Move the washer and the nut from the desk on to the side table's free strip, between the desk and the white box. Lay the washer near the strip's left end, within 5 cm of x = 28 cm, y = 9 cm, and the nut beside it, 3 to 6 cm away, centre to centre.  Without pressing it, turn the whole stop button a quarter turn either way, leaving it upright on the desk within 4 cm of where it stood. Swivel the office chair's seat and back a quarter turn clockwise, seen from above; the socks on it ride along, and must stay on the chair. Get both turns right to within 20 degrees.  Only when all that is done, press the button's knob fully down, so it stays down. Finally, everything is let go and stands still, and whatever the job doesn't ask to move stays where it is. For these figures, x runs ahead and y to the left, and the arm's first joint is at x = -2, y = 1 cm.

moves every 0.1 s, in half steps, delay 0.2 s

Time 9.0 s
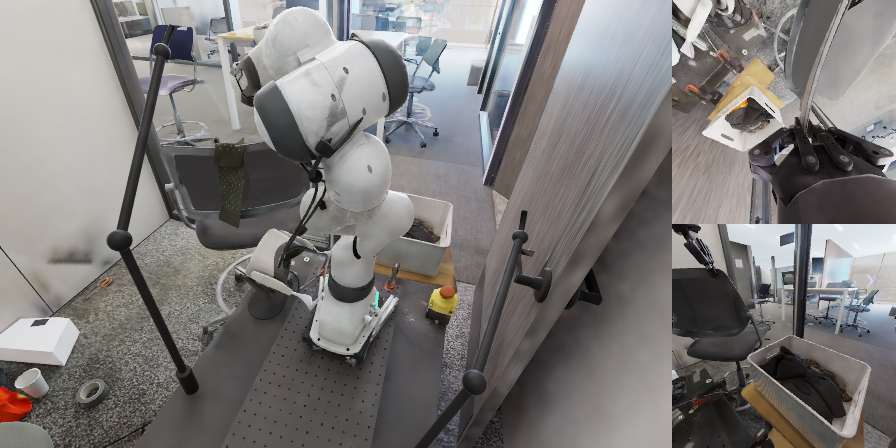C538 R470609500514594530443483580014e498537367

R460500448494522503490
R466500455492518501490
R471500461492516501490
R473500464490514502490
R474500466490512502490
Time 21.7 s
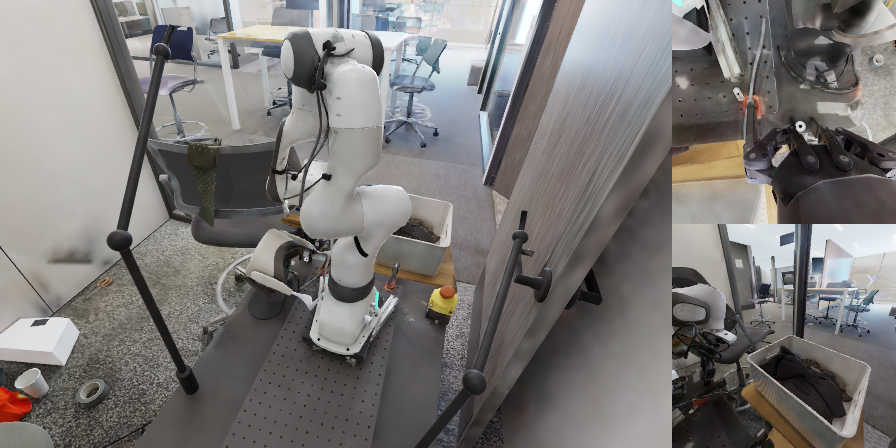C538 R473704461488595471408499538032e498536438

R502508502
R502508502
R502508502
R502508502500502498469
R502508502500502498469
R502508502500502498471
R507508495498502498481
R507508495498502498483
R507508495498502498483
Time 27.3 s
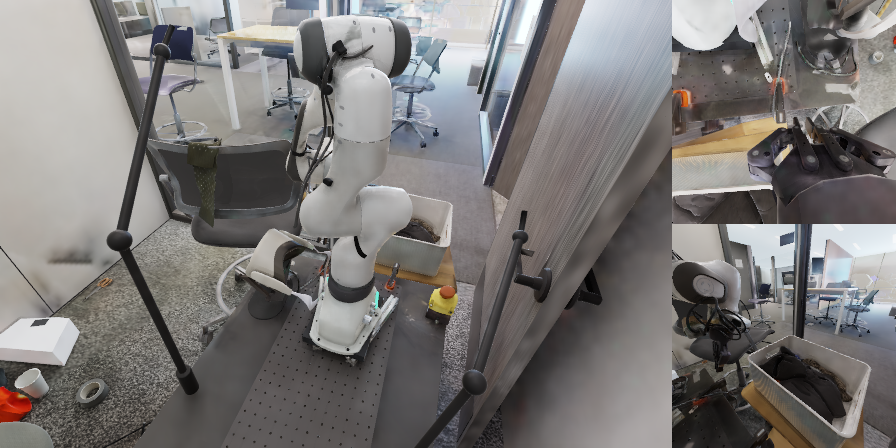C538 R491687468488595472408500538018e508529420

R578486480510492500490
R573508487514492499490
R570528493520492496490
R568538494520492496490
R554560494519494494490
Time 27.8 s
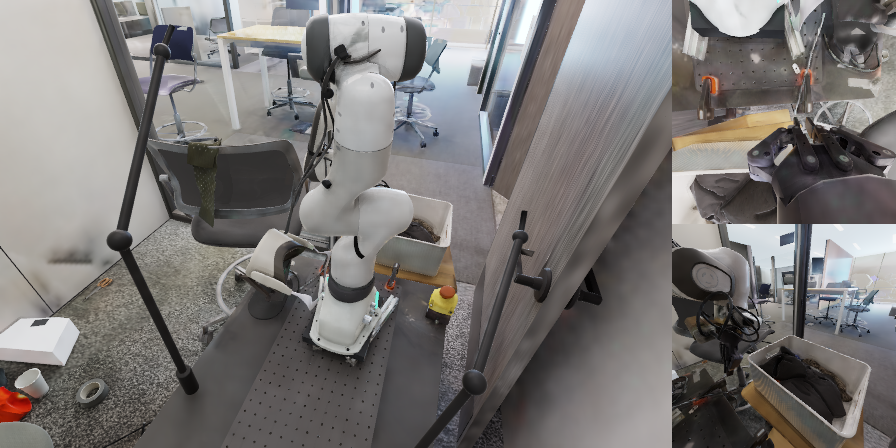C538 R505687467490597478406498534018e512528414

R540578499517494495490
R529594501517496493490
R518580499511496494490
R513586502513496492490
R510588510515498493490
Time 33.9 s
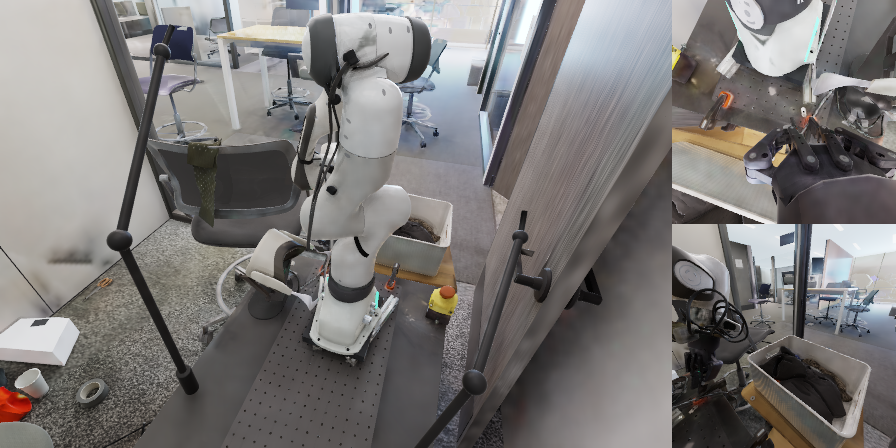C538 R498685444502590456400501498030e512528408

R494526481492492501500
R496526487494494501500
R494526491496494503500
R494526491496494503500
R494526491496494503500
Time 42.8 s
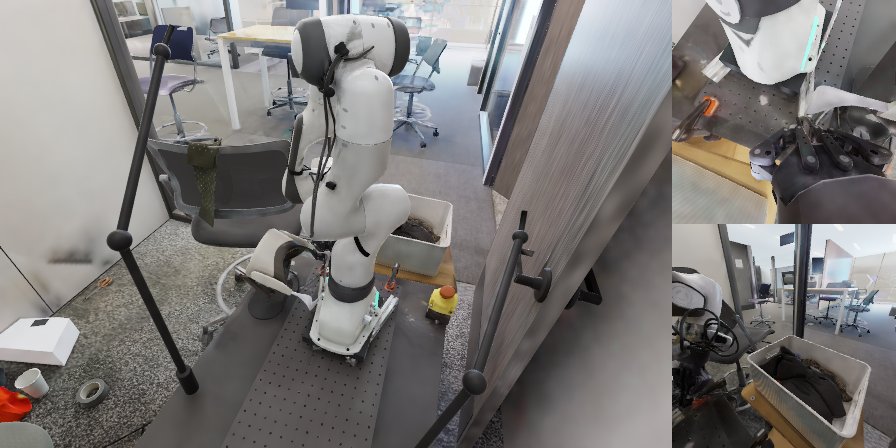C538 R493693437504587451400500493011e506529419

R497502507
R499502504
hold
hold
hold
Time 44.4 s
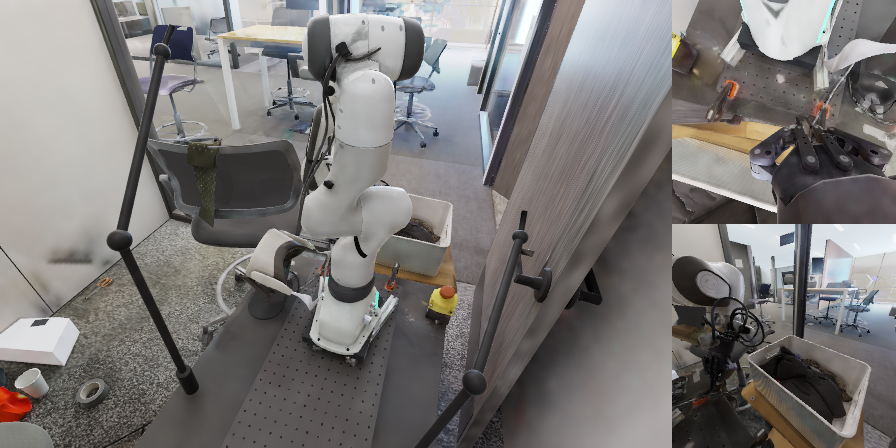C538 R506689453498591460400501505011e512528416

R560486538526534497490
R548488528522528496490
R543514523522524496490
R536538520524520496490
R524542512520516496490
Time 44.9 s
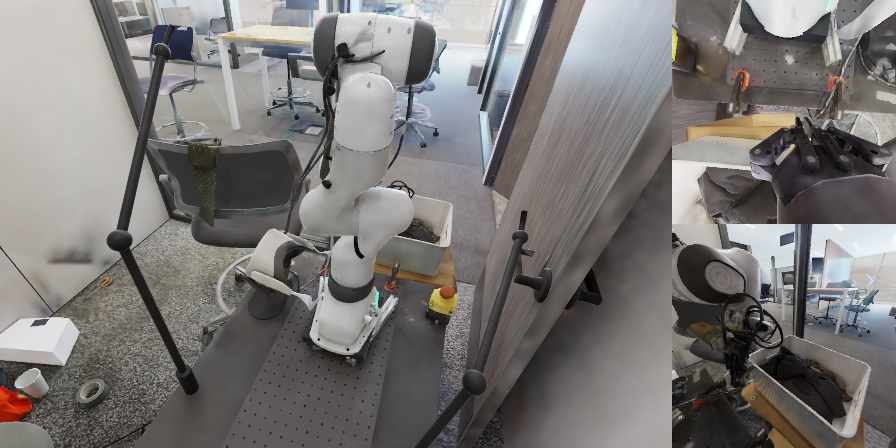C538 R518688461493596472403500523011e516528413

R517564503517510495490
R511580502517506495490
R509596504519502494490
R504578497511500494490
R504584501511498492490
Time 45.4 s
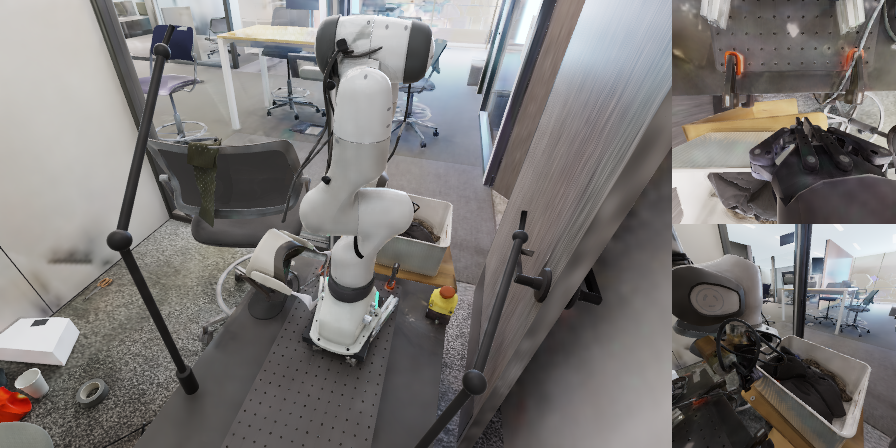C538 R523696466494599488405498531011e517531423

R506582511515498493490
R505580517517500495490
R502570514514502498490
R501564514512502498490
R497554517512500498490
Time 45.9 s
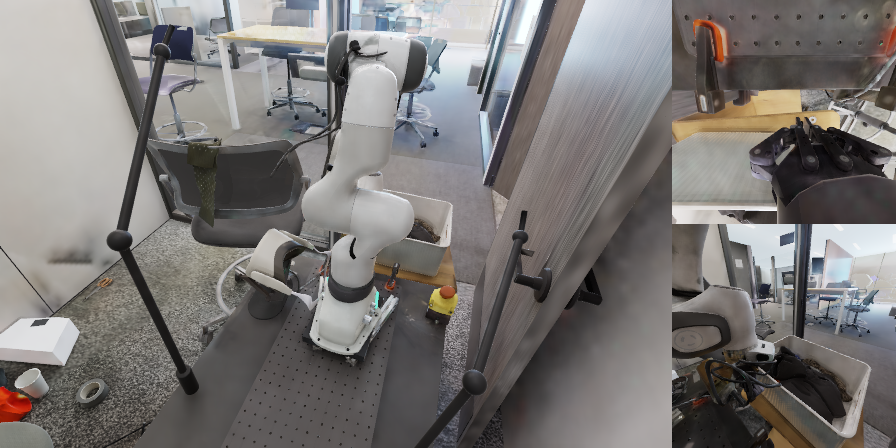C538 R525710467500600500405500530011e523542447

R495544517510498498490
R494538513508500501490
R494530511508500501490
R496522509506500501490
R495518507
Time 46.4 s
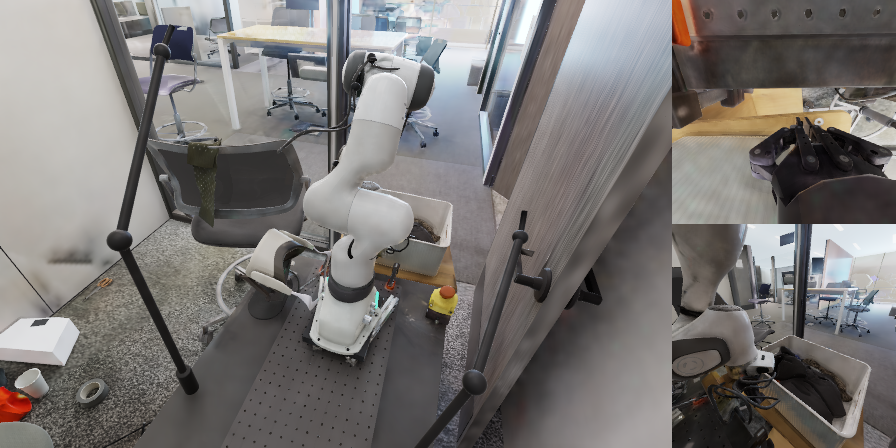C538 R526718469501600506405500530011e531553459

R495518507504500499490
R497518507
R497514505
R496510503
R498506502
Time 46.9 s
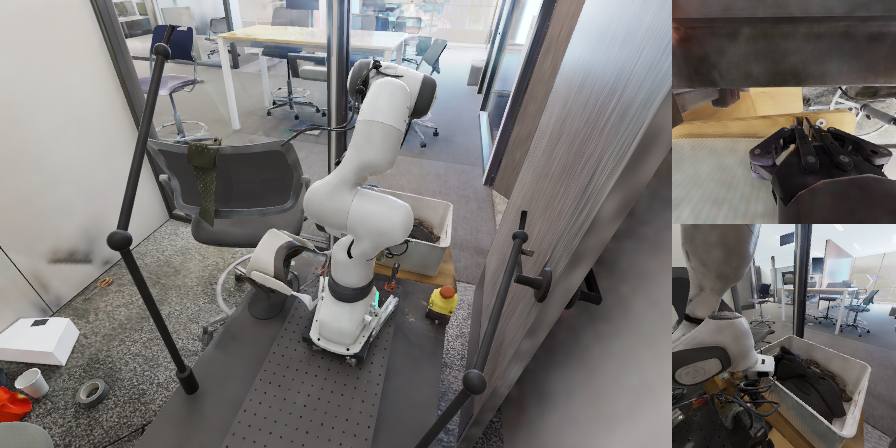C538 R526721470502600508405499530011e534558462

hold
hold
hold
hold
R500498498500500500514
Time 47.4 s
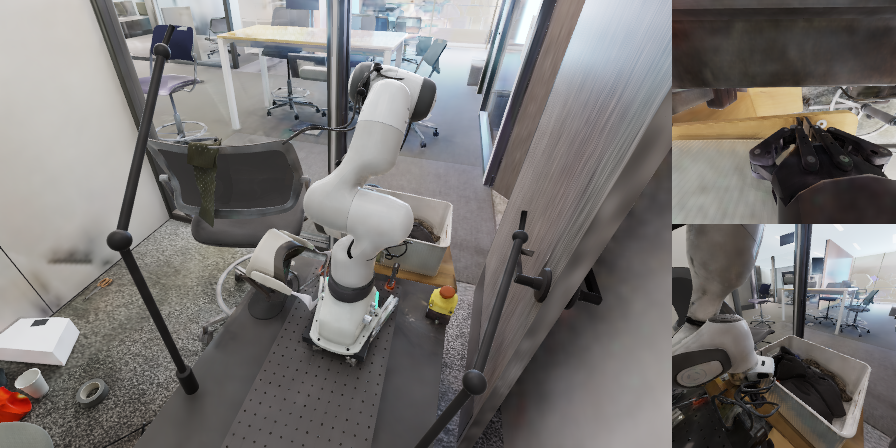C538 R525722471502600509405499530011e534560463

R500498498500500500513
R500498498500500500513
hold
hold
hold
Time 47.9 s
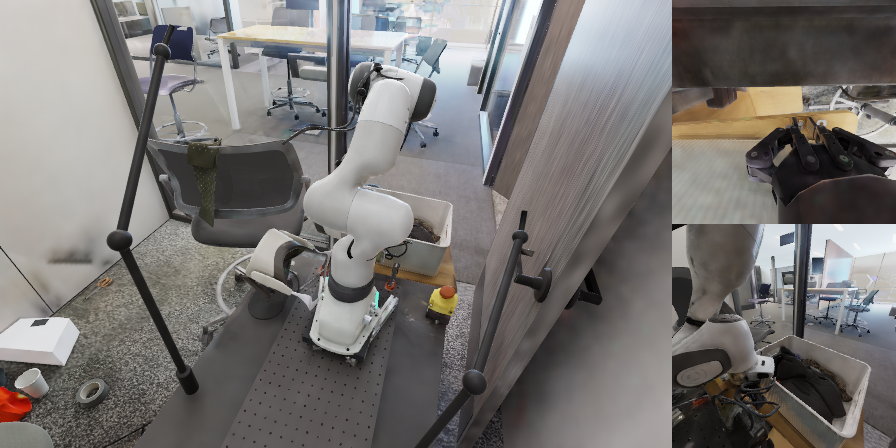C538 R525722471502600509405499530024e534559463

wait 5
R496472491494500503500
R495444483487500504500
R491402471473500509500
R490362467465500510500
R491326471461500511509
R483350483473500509509e394356273
R469336475470502512507e467384240
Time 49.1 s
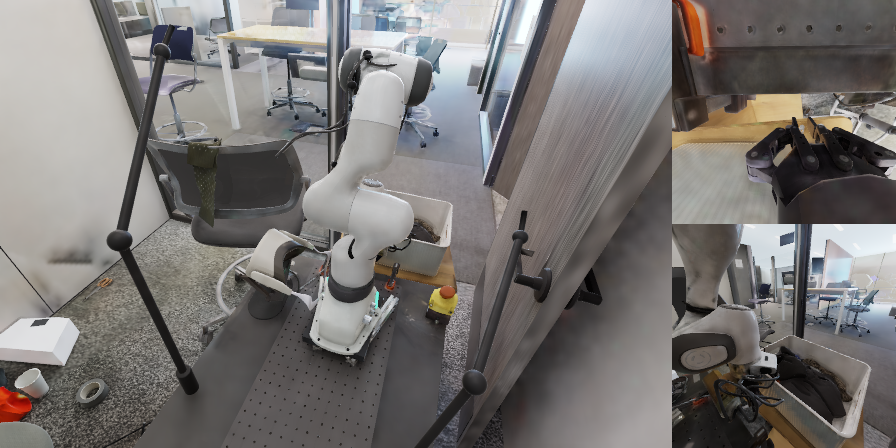C538 R527713466499600493404501530025e526545449

R479342463468510514514e518416241
R503342459470520514514e544442248
R535366469488532510520
R554398482502540510512
R550432487507536505505
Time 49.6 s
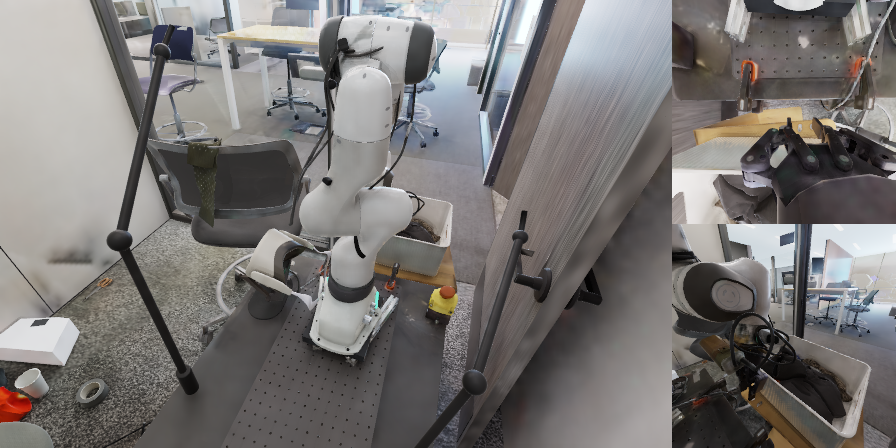C538 R529689461493597476406501533048e519530417

R558448483509540504506
R562454485511542502506
R555460488509538503505
R561458487511540502506
R565454488513542504506
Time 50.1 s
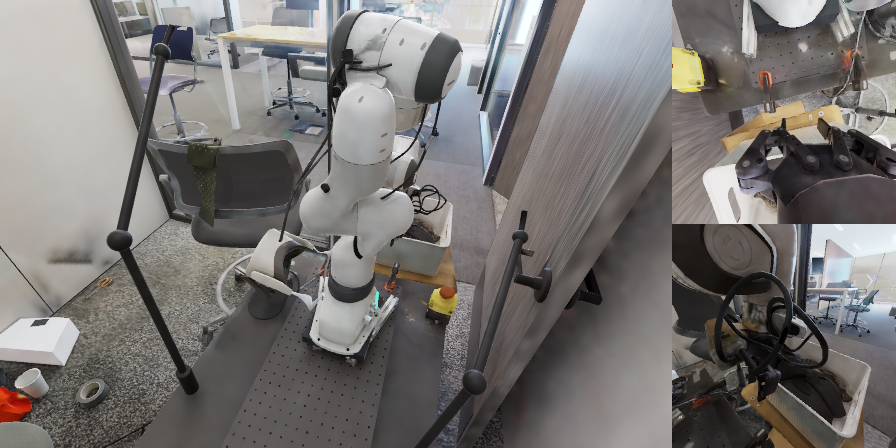C538 R542681459486598484416497554060e522528396

R557458490511538502506
R563456491511540504508
R570452491511542504506
R562456493509536503505
R570454491511540502506
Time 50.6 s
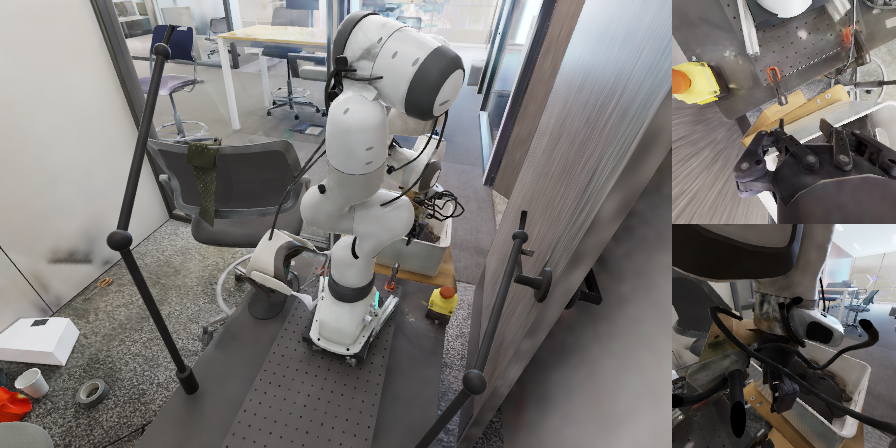C538 R554676457484599496430491571072e521529387

R574454491511542502506
R562460493509536503505
R555470478502536498500
R547480465492538491500
R537492445481540483500
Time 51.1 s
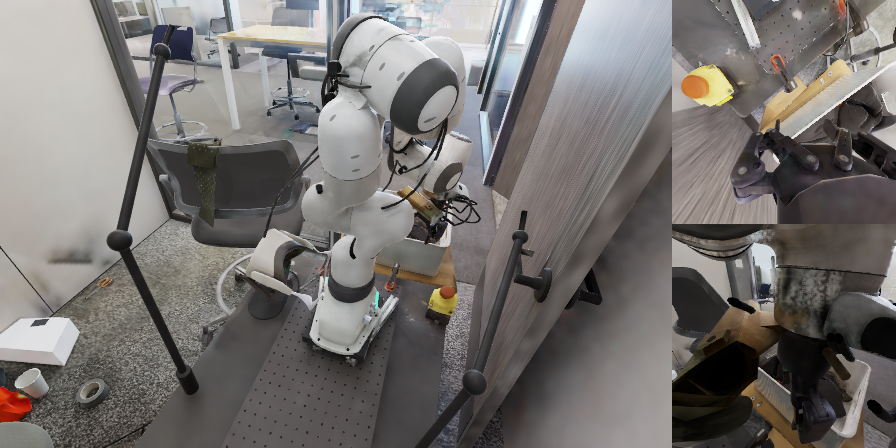C538 R568671455485599506447487584078e518530381

R530502432473540476500
R521510423471538475505
R516514420469538473505
R518518420468538471506
R520518419468538469500
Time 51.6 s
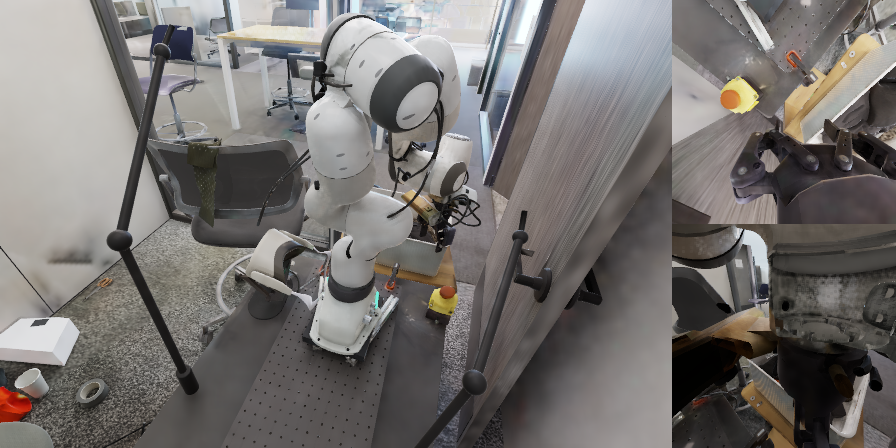C538 R574672443497600494464504593081e514530382

R522520419466538470500
R524522418466538470500
R526524418466538470500
R527524416464538470500
R522516439474528478500
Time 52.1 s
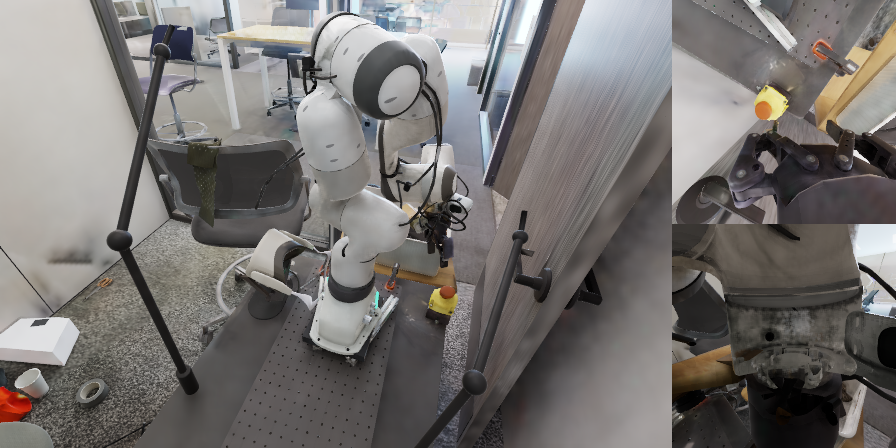C538 R577676428513596474487528595085e510529388

R522514443474526480500
R525510449476526480500
R529506448474524478500
R528504462481518483500
R527502469483516485500
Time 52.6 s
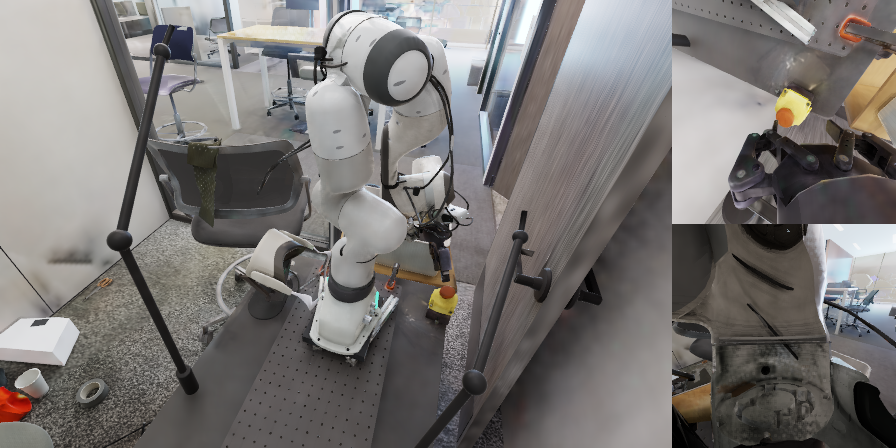C538 R579680415520587456509543590085e515528397

R526502473483516487500
R526500473483514487500
R524500475486512488500
R524500477486512488500
R524498477486512488500
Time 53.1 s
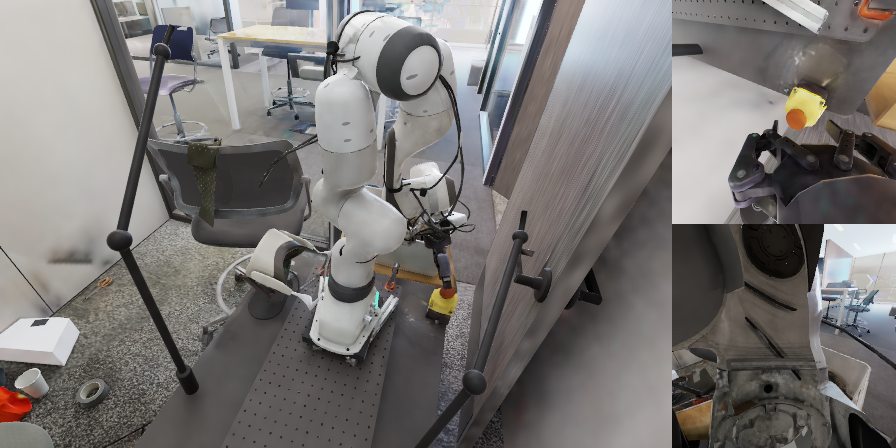C538 R580682410521583448518549586085e519528401

R525498479486512488500
R523498482488510490500
R520496488490506492500
R519494493493504493500
R520492496495504493500
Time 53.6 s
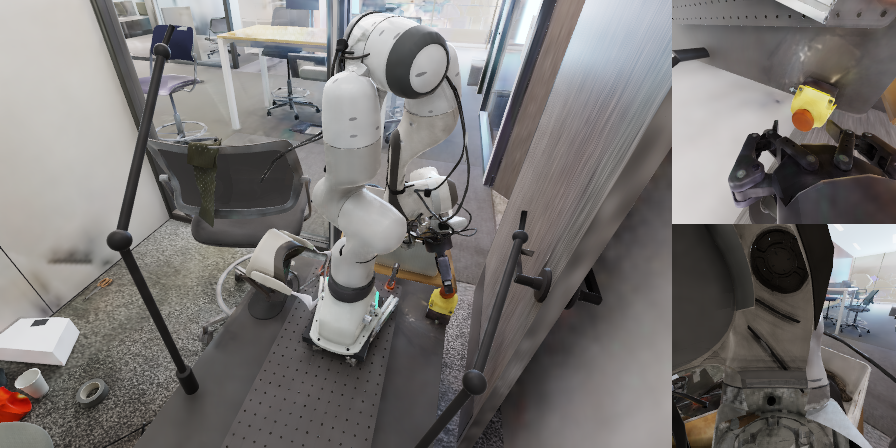C538 R581683406522579443524552582085e523528405

R518492497495504493500
R518492497495504495500
R518492497495504495500
R514494499495502497500
R510496500
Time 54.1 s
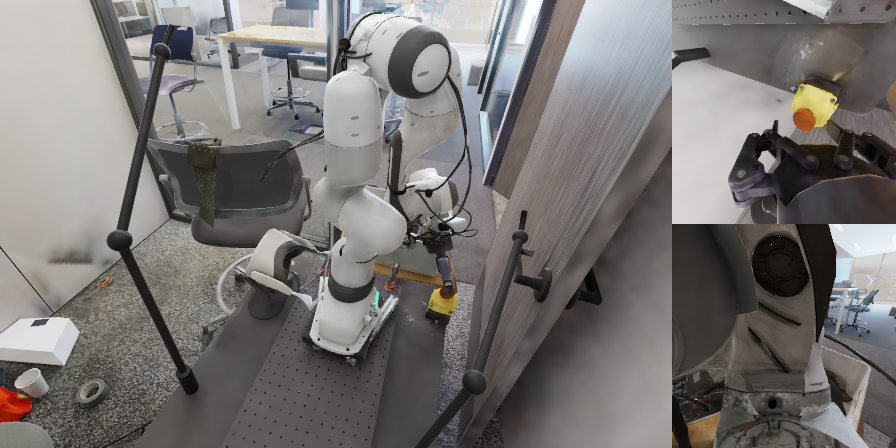C538 R582682406522578442525553581085e524528405

hold
hold
hold
hold
hold
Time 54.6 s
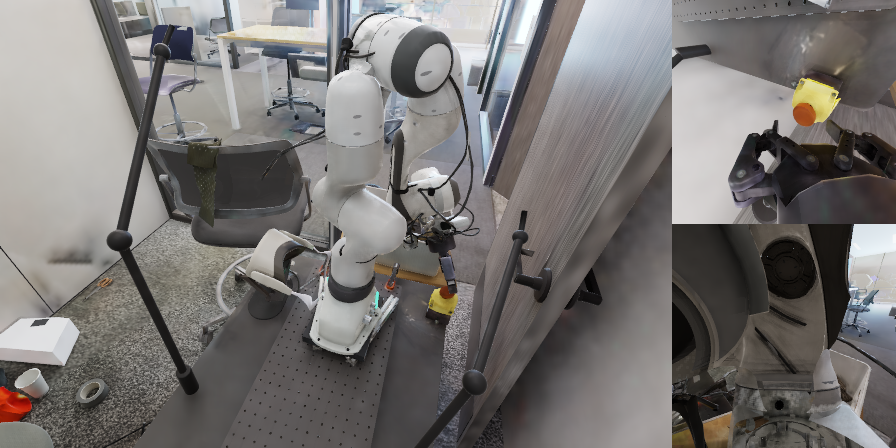C538 R584682406523577440526554580085e525528406

hold
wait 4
R494514501513504494500
R492528501526508485500
R488542502539512479500
R482550499545512480500
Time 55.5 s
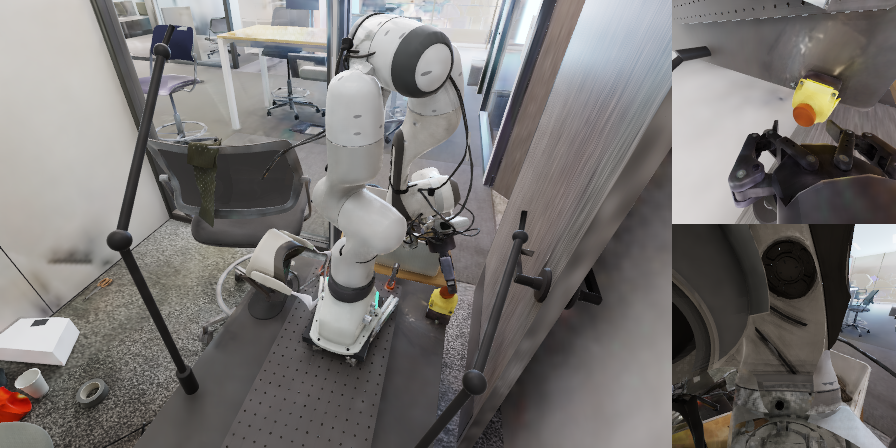C538 R584682406524577441529552580085e525529406

R479540498536510485500
R478538502535508490500
R481536507533508490500
R483536509531506490500
R483530505526506495500
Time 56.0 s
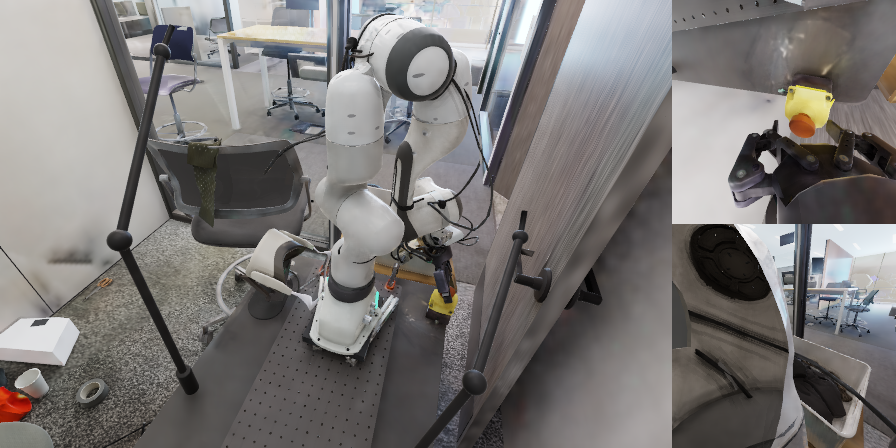C538 R583688405532584456539531587085e526529404

R483530505526504495500
R485528507528502495500
R487528506530502495500
R487528504528502497500
R488524502520502500500
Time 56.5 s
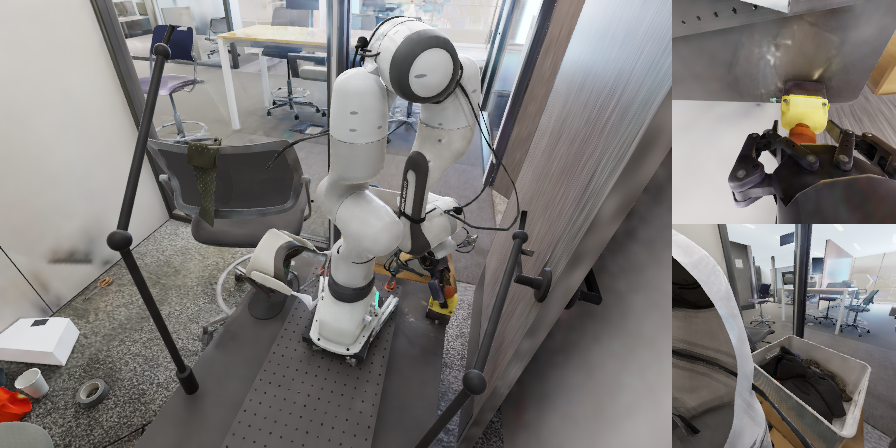C538 R582693406539587469543512590085e530530404

R488518502513502504500
R488514502509500506500
R487510504507500507500
R487508504507500507500
R486508502505500507500
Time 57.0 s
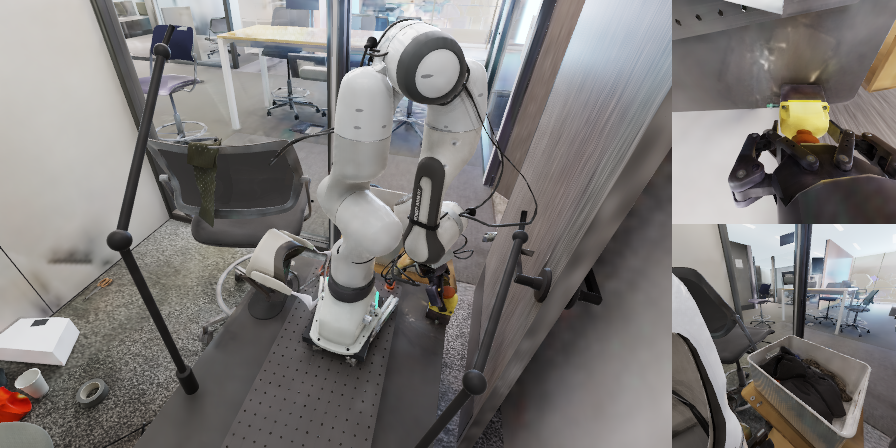C538 R582694406541587475544506590085e533530405

R490506500505500505500
R494504499
R498502498
R498502500
hold
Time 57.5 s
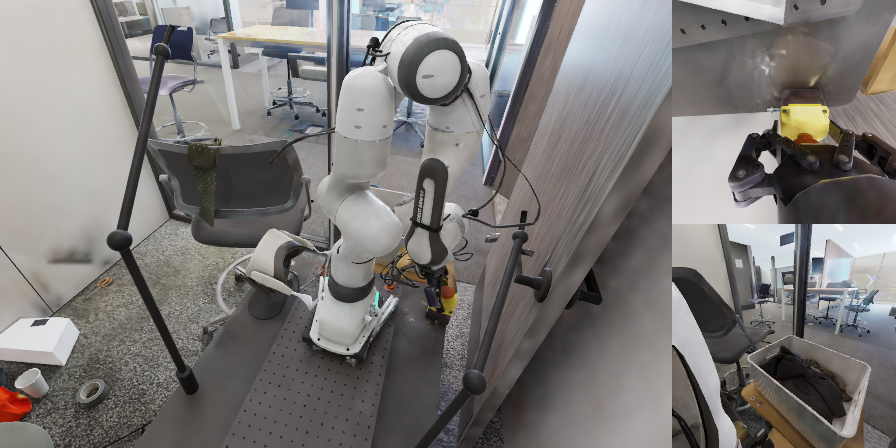C538 R581695407539589477544504590085e534531405

hold
hold
hold
R500498502500498500460
R502498502500498500460
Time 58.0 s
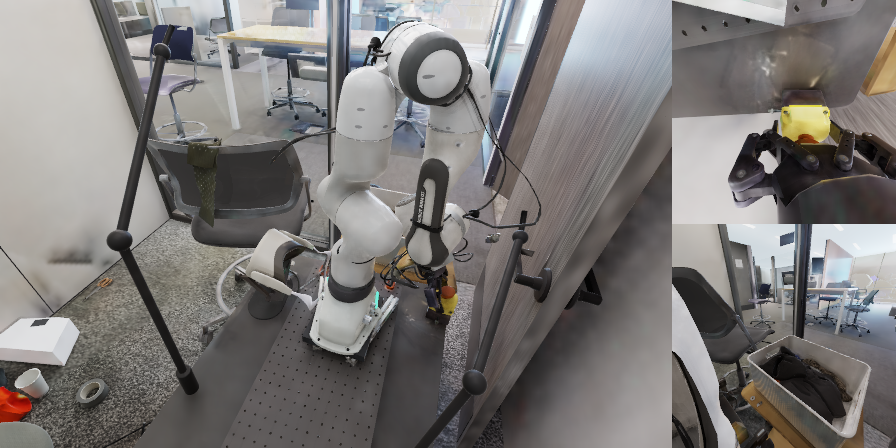C538 R580696406538589477544504590085e535531406

R502498502500498500460
R500498502500500500460
R500498502500500500460
R500498502500500500460
hold
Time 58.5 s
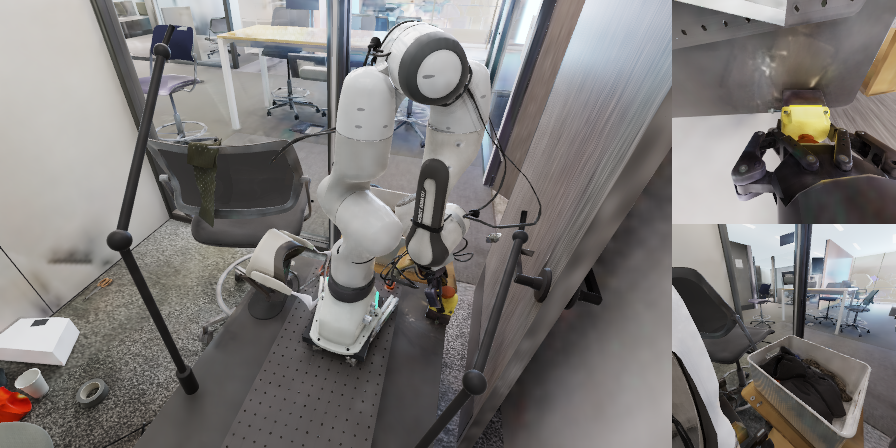C538 R580696406538589477543504590073e534531405

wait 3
R502486512
R502472522
R502472520500516500490
R501476516499530496490
R496482509499542496490
R492488501497548496490
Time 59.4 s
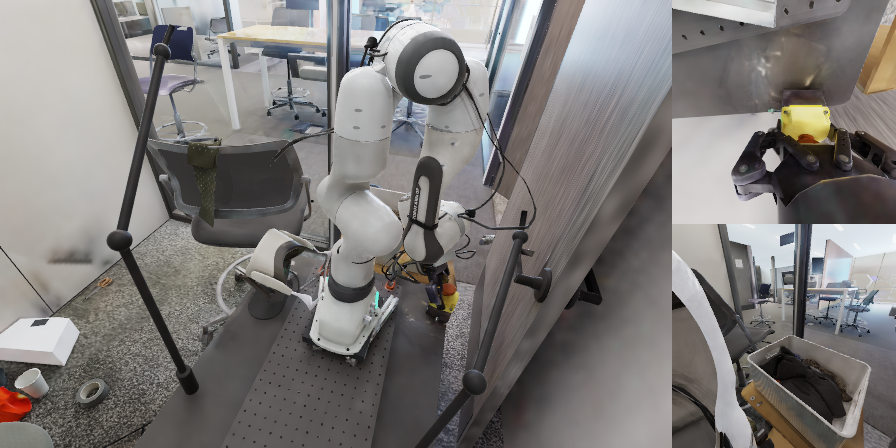C538 R581694409535590475550505586073e533530405

R493490493495550497490
R494492489493552495490
R494492487491552496490
R496492487491552497490
R498492486491552497490
